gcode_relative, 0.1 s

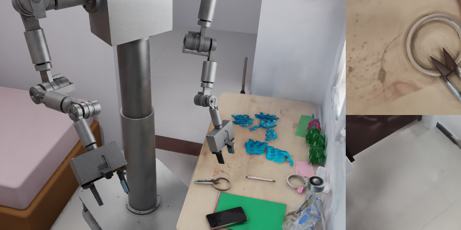R 529 -395 443, 73 1 -68, 2 -100 1, 82. L 347 266 142, 32 10 -94, 30 -95 0, 81. Base. Camera 1310 -738 1307, -67 48 -56, 59 81 0

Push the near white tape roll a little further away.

T1 G91 G1 X-1.9 Y-0.3 Z-0.6 A0.1 B0.4 C-0.1 S82.0
T2 G91 G1 X6.9 Y3.9 Z-1.0 A0.6 B0.7 C-0.9 S81.9
